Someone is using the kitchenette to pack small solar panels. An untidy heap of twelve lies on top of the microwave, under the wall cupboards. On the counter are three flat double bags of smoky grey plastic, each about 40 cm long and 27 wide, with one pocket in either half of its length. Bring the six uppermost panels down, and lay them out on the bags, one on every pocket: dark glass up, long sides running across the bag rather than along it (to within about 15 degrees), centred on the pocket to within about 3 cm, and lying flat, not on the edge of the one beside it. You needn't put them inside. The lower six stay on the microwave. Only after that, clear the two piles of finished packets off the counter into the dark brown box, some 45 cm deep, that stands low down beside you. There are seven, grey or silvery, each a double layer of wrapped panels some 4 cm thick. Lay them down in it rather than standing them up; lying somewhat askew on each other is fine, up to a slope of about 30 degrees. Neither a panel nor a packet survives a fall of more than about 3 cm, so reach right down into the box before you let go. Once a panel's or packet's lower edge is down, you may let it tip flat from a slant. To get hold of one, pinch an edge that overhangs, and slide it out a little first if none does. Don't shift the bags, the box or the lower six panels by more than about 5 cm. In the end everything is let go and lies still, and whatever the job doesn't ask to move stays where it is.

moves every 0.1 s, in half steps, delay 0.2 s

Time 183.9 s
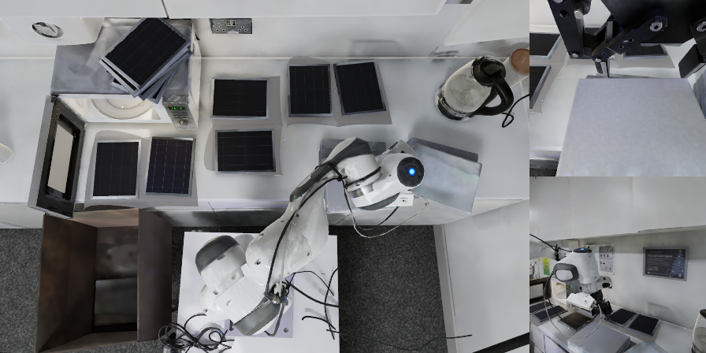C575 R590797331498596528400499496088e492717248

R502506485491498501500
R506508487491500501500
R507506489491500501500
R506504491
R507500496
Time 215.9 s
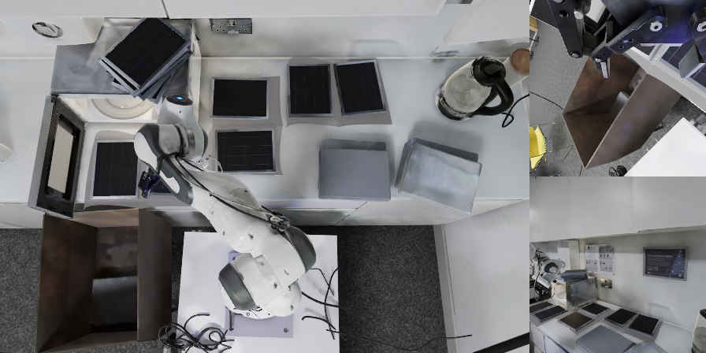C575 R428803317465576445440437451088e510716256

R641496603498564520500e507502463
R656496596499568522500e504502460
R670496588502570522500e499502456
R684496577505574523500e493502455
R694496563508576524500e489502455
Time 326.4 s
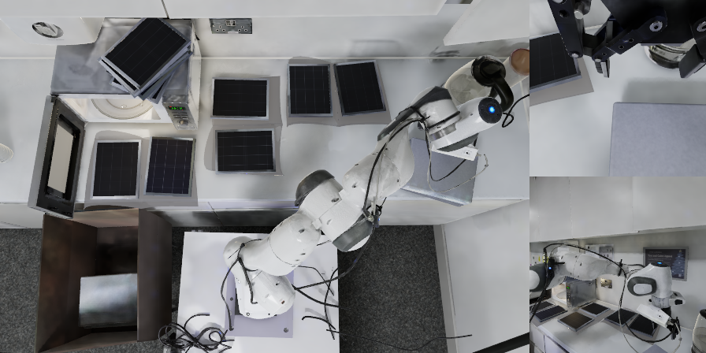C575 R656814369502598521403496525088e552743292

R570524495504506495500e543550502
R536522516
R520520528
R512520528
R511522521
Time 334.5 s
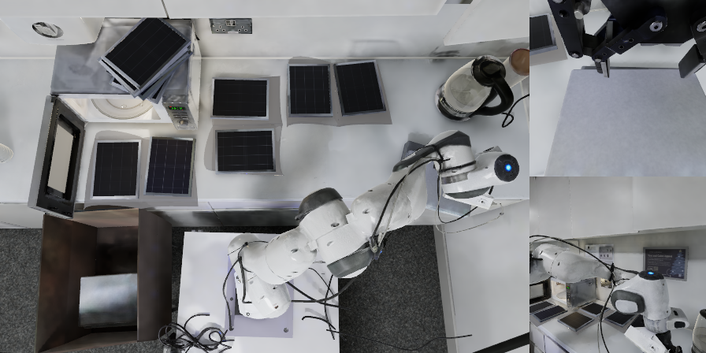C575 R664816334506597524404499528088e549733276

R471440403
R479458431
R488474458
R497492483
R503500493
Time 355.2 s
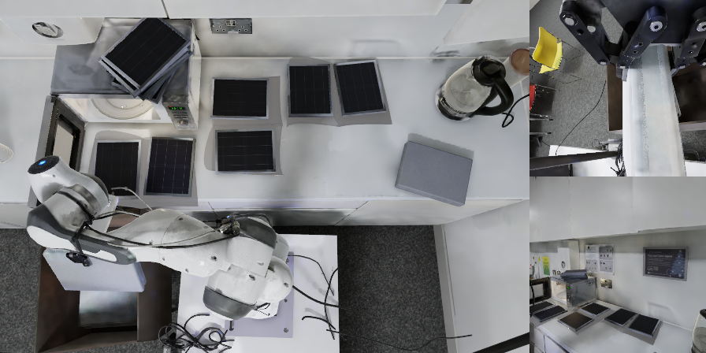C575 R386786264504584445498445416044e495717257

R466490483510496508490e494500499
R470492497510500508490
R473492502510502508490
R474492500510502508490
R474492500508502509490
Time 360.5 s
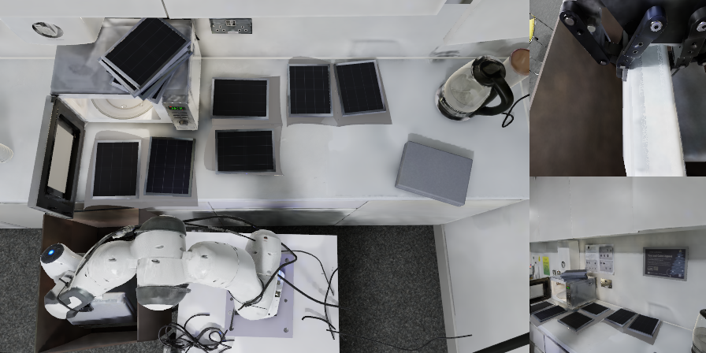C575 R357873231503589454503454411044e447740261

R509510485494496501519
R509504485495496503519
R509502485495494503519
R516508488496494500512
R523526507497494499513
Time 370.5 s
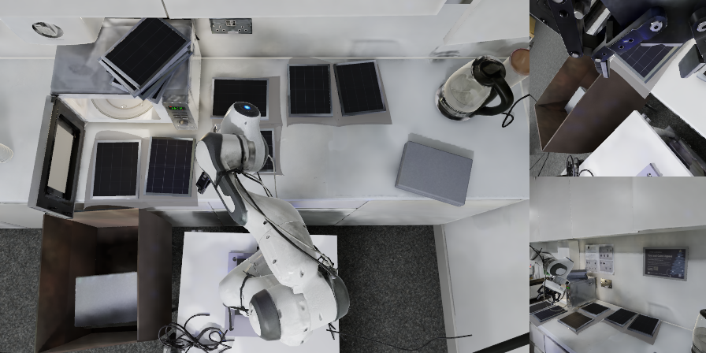C575 R466806322463584461445446436088e526721237

R542496533
R538498528
R535498526500500496500
R534498524
R533498522
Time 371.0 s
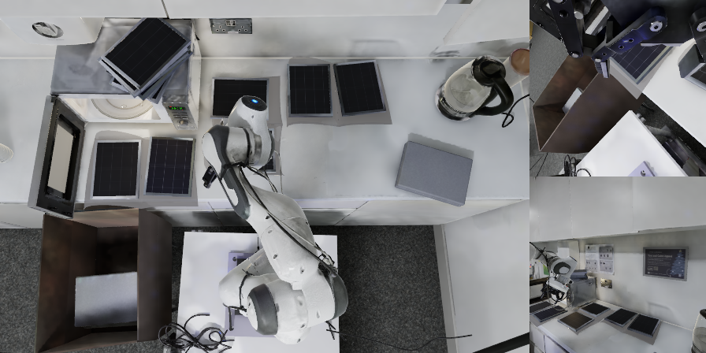C575 R471805326463584461444447437088e525720239

R533498522499500494500
R529498520500500493500
R525500518500500493500
R520502513
R519502512
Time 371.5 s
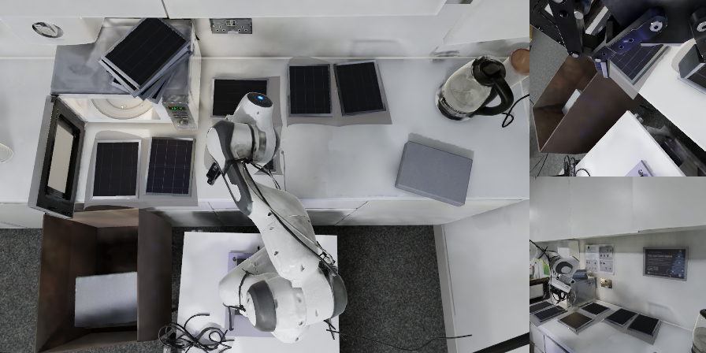C575 R473804328463584461443446438088e525720240

R518502510
R518502510
R514502510
R507500507
R502500503
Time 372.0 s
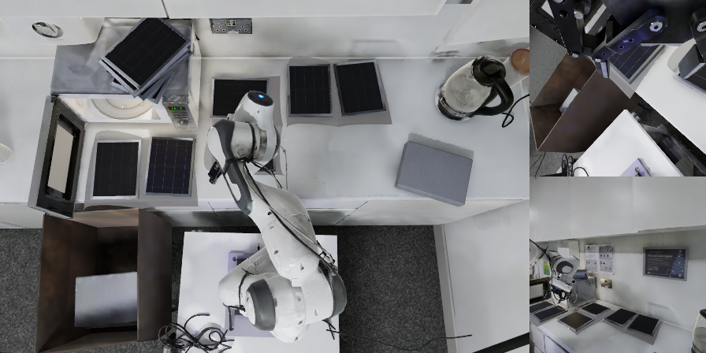C575 R475804329464585462442447437088e524720240

hold
hold
R496500498
hold
hold
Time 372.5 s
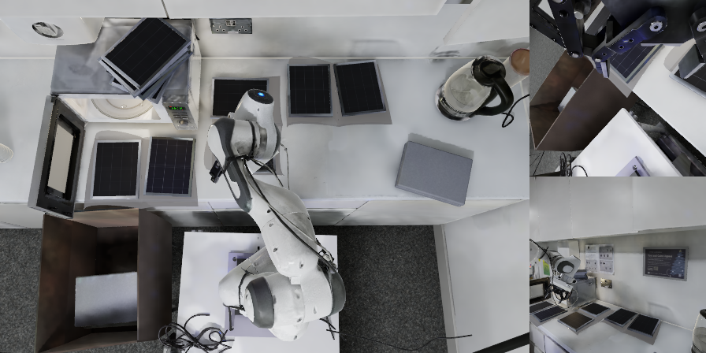C575 R476805330465585461442448437088e524719241

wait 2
R504498507501502502500e499500498
R515496528503508498500e489496505
R535490561509516495500e473492517
R562488600513526490500e454486533
R594486637517534485500e438482552
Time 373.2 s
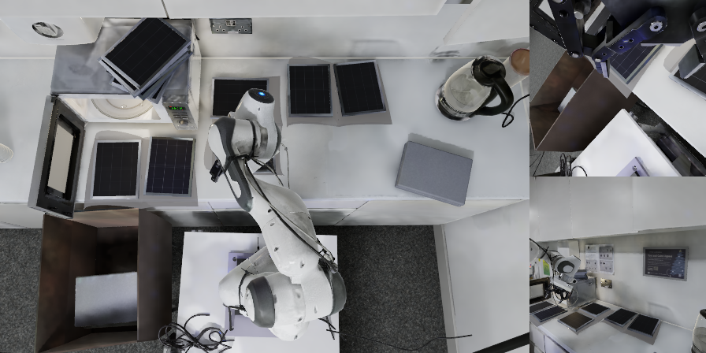C575 R477804331465586462441448438088e523719242

R625488668519542481500e425480577
R655490686519546477500e422484602
R687494700519548474500e428490627
R638502647513532480500e449494607
R661508647512532481500e463504624
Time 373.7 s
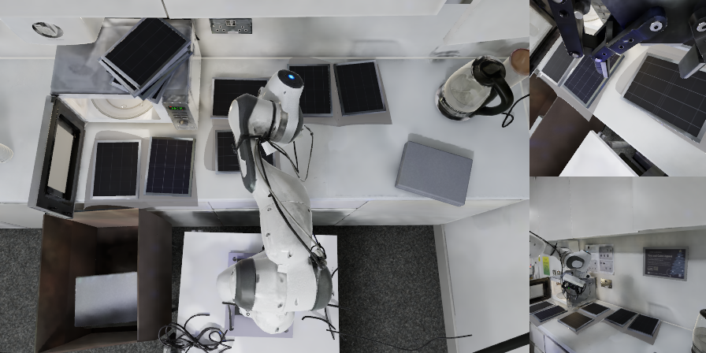C575 R498799355466592481423461449088e516717250

R696514654514538477500e482516638
R757518666516546476500e505528657
R701518623511534484500e512526626
R726530612511534484500e537540632
R756540605514536484500e565554632
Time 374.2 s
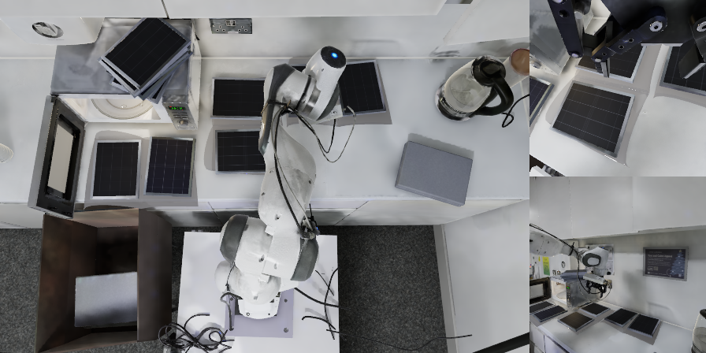C575 R535799380477597498408478468088e511718269

R697532583513528490500e558546601
R738544565513530490500e585560600
R770554549515536491500e609574593
R708542541515528493500e591562571
R739554517516530495500e613576562
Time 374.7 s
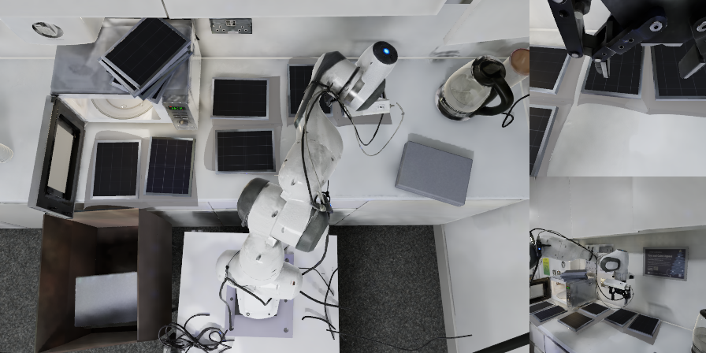C575 R579805392489599506401490488088e520725287

R758562498517532494500e628588548
R697546503517524497500e603572533
R717556479517526497500e616582520
R725560460518528496500e622590507
R737564438522532494500e629596491
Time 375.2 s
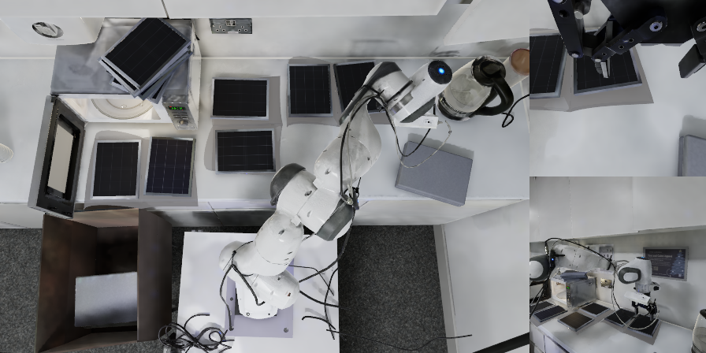C575 R623814387498599512400497507088e538737296

R731566421523532495500e624598480
R699562422521528496500e611592474
R655546442520522497500e587578474
R602528475518514498500e561560481
R559512504515508498500e537540491
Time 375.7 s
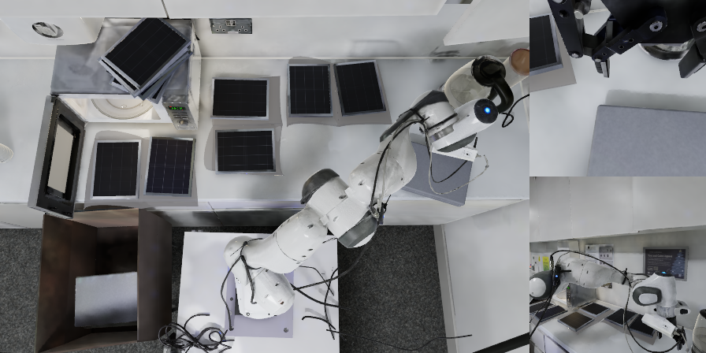C575 R663826369505598518403500526088e557750294

R529502520513504499500
R516498526513502499500
R513498520512502500500
R514500515512502500500
R512504512510504501500
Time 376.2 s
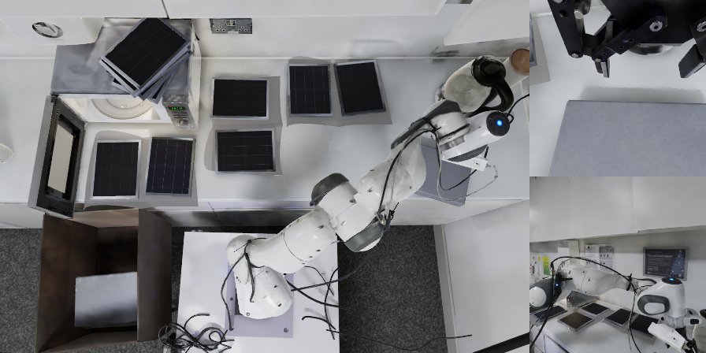C575 R671828366507598520404501529088e563756293

R512504509510502501500
R509504504507502500500
R506502501
hold
R497498502
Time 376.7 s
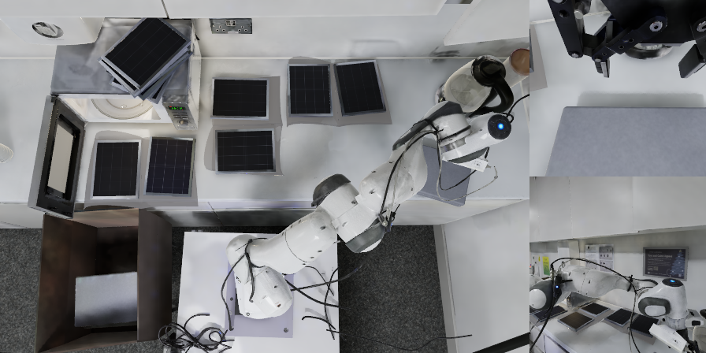C575 R673829368507597524405499531088e564757292

R497498502
hold
hold
hold
hold
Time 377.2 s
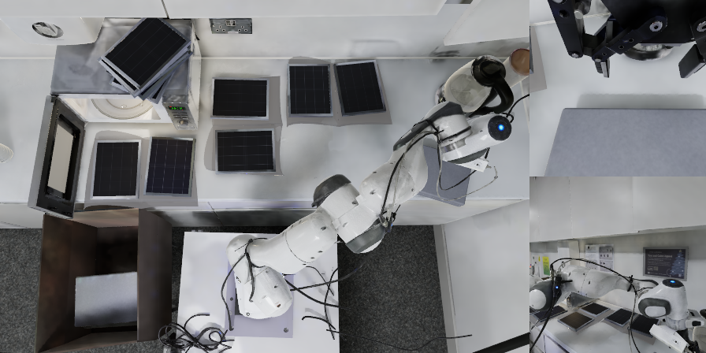C575 R673829368507597525405499530088e564757292

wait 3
R501528506
R504556514
R504560514
R505576516
R505584516
R505588511
R503592508
R499570503
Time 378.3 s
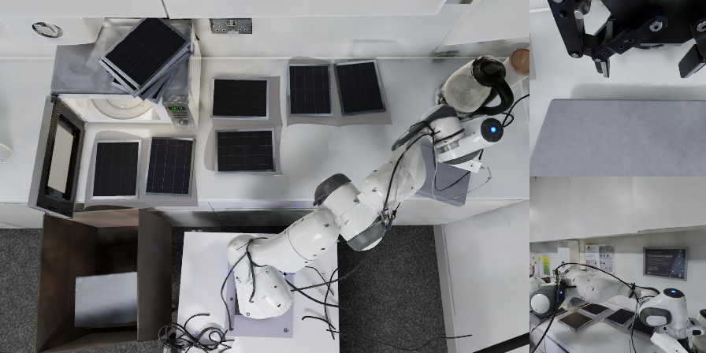C575 R674840370507597524405499530088e566761294

R497546499
R493522493
R490506487
R488502484
R486500481
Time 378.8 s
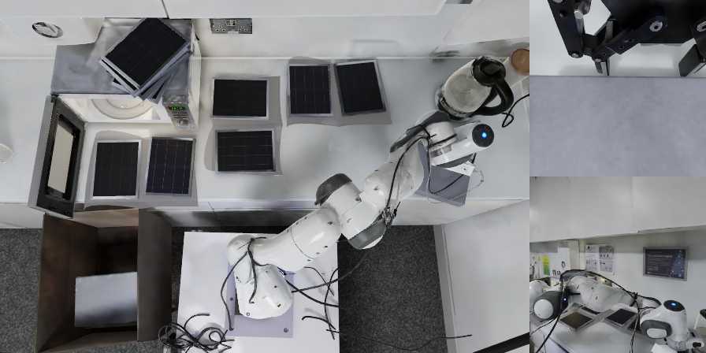C575 R674850370508597524405500530088e567765295

R484498477
R484498474
R482496471
R479494470
R478492469
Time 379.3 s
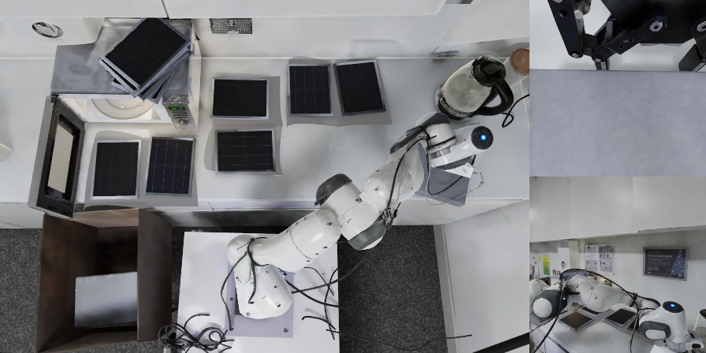C575 R674851369508597525405500530088e567764294

R476490465
R475490459
R474490455
R473492449
R472494447496500505500
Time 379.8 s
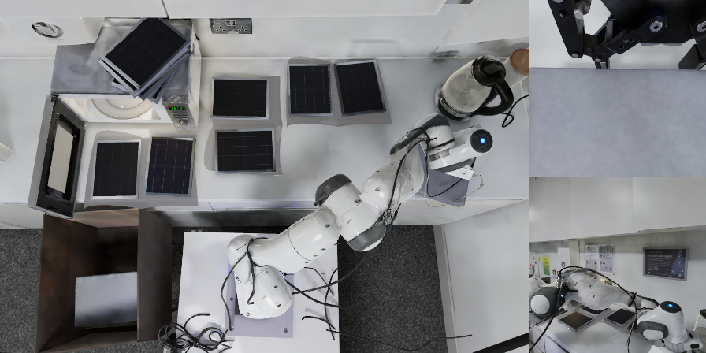C575 R674850367509596526405501530088e566761293

R473496444496500505500
R473496444496500505500
R471498442496500505500
R470500441496500505500
R472500440496500505500
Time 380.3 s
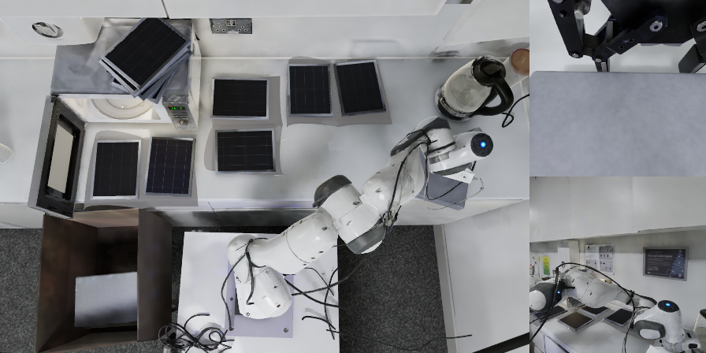C575 R673848364509596526405501530088e564757291

R471502438496500505500
R471502438496500505500
R471502438496500505500
R470504436496500505500
R470504436496500505500
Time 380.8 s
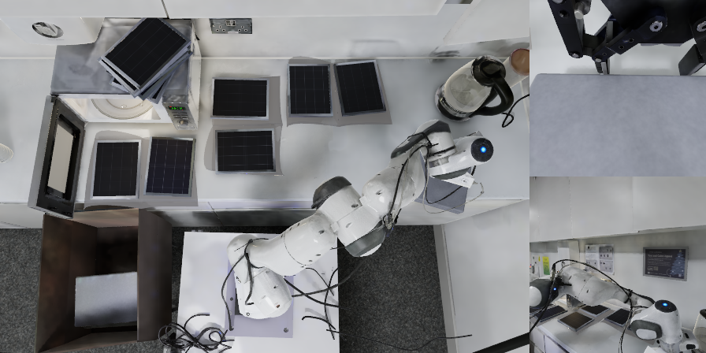C575 R671846360509596527405501530088e563753289

R471506442494500506500
R474506450494500506500
R477510455494500506500
R476510458494500506500
R483506473494500506500
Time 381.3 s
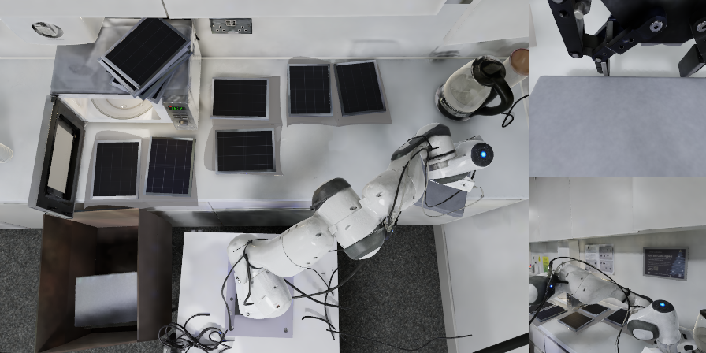C575 R670845357509596527405501530088e562750288

R487500487494500506500
R486472485494500506500
R485446483494500506500
R482448467495502503500
R479460452495502503500
R468462426493502504500
R457462404494500506500
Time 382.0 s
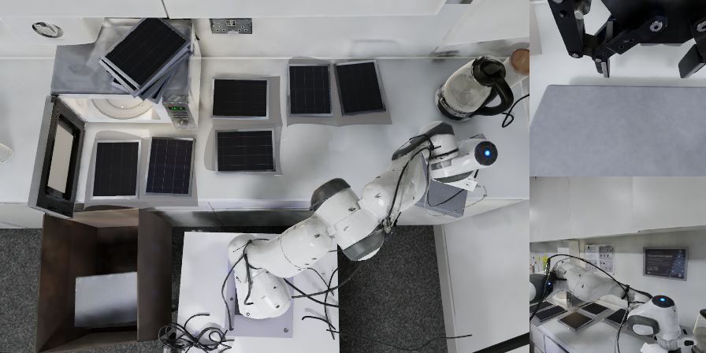C575 R670840356509596527404500530088e560748287

R448452393494500506500
R442442388494500506500
R435438387496498505500
R432438389496498505500
R430440390496498505500
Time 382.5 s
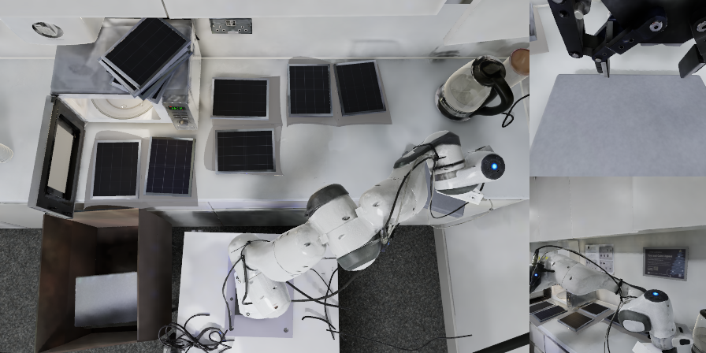C575 R669832342509596526405501531088e555740280

R431442392497498507500
R432442394497498507500
R435444394497498507500
R446462423
R453482451
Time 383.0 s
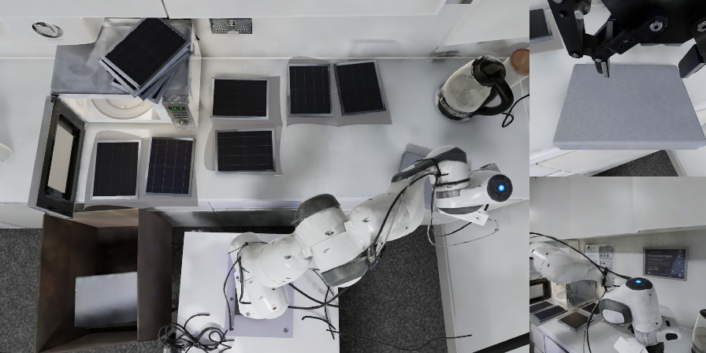C575 R663820324509596525405501531088e546730272

R464498475
R468508487
R475508490
R478506490
R480500491
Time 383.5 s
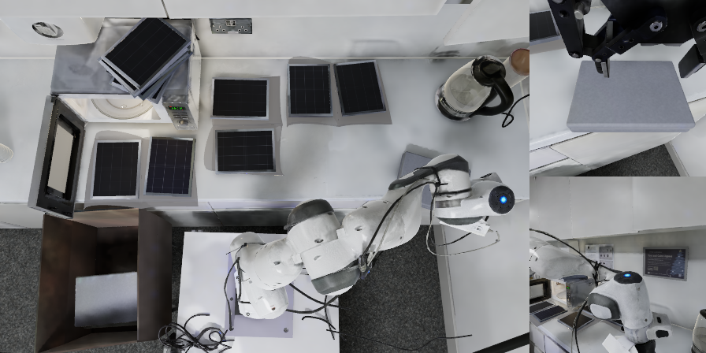C575 R659816317508596525405500530088e541726268

R486498492
R491496494
R495498496
hold
hold
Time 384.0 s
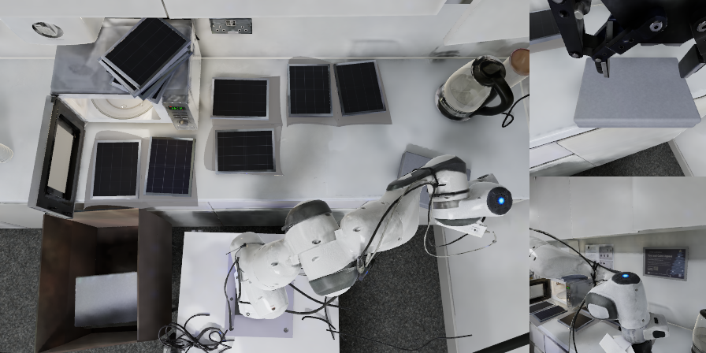C575 R656816316506597525405499530088e540725268

R503502501
R504502502
R504500502
R504500502
R504500502
R504500502
R504500502
R504500502
R504500502
R504500502
R504500502
R504500502
R504500502
R502504499503504501500e503502501
R497516495508512509500e505502497
R487532487516526518500e511504491
R477548479529540532500e517506485
R468560471540552541500e520506476
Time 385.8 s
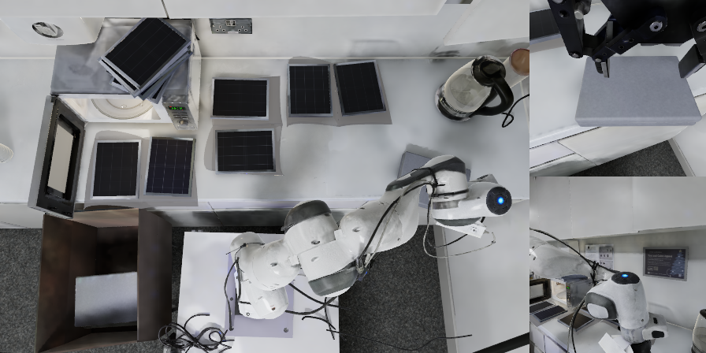C575 R656817316506597525405497532088e540725267

R462562469549562549500e522506470
R462556472555570555500e522506463
R465546474559576558500e521506459
R475532478563580560500e519506455
R485518476565582559500e517506455
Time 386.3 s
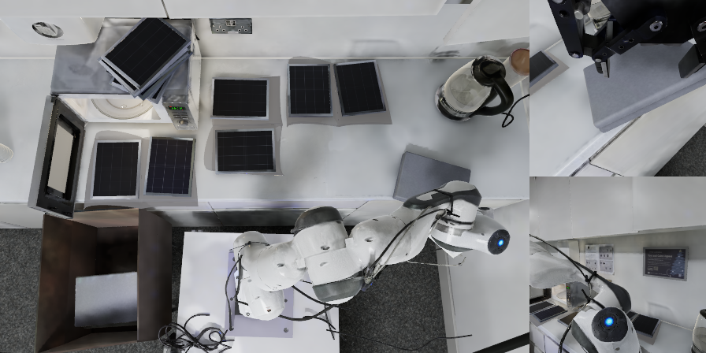C575 R651827311493587550428461557088e544727263

R498506473565580556500e514506454
R509496469562576551500e512504455
R517490466558568544500e507504458
R520486464551560537500e505502462
R518486468542548530500e502502468
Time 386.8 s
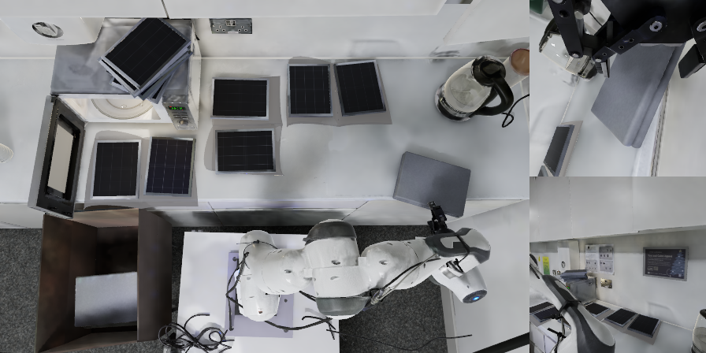C575 R650831306500558582480420556088e549729256

R511488477531534521500e498500478
R504492488519522512500e495498489
R500494496511512507500
R497496499508508505500
R496496498505508504500
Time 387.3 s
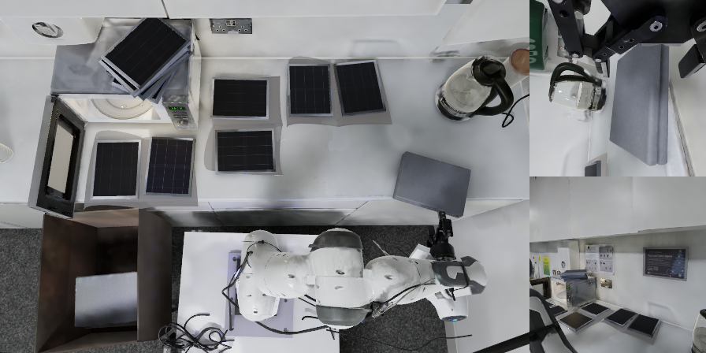C575 R654829301513541590504409541088e550730251

R498496497504508502500
R497498495504506502500
R496498493503506501500
R496498493
R495496496
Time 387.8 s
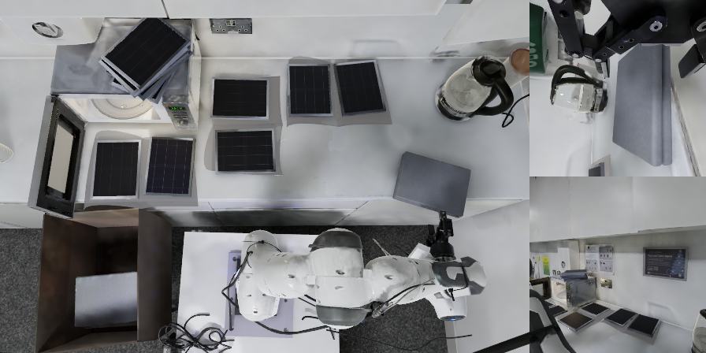C575 R654829301514539591506408539088e550730251

R496496498
R496496500
R498498501
hold
hold
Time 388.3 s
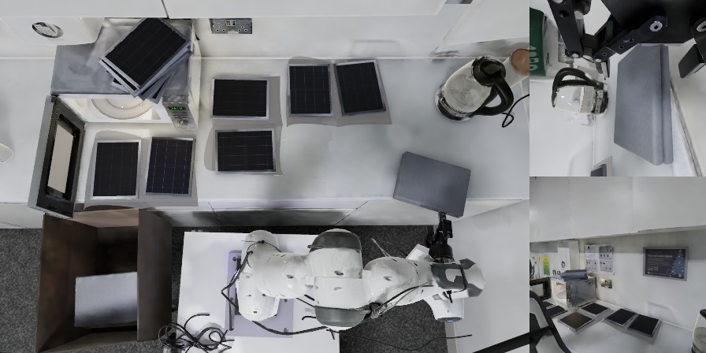C575 R653828301515538591507408538088e549730251

R502504499
R503504498
R503504501
hold
hold
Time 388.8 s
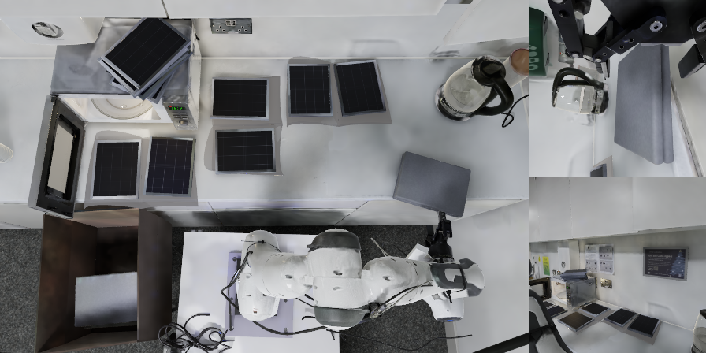C575 R653828301515539591507408538088e549729251

hold
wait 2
R502522503513504499500
R503542508527508495500
R500562512538510493500
R499574510544510492500
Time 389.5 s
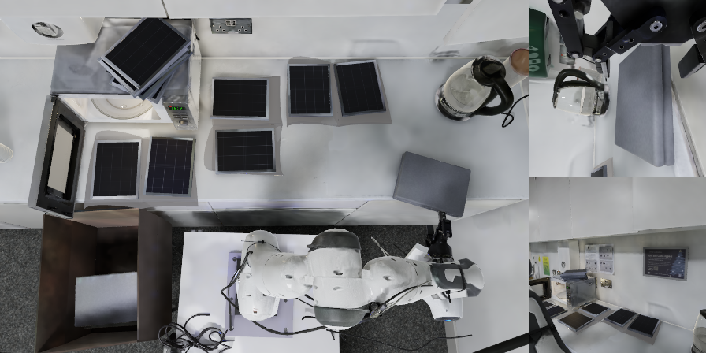C575 R654829301517536592506407536088e550730250

R501576509548510489500
R505570509548510489500
R514554527541508491493
R521540546534506491493
R529518558522502494484
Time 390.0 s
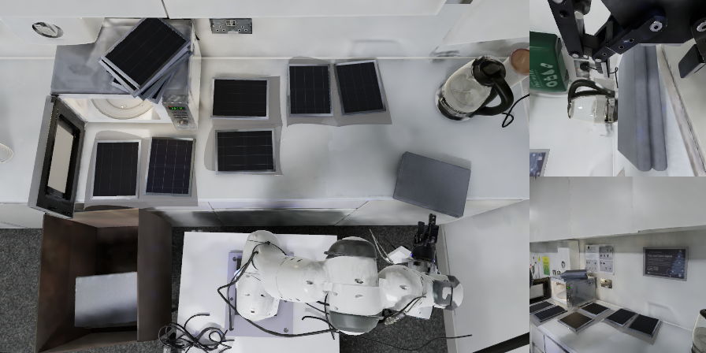C575 R652842304527512595503401512087e560739247

R533502562514498496490
R533494557510496496492
R534494554505496497500
R528500546
R524506539
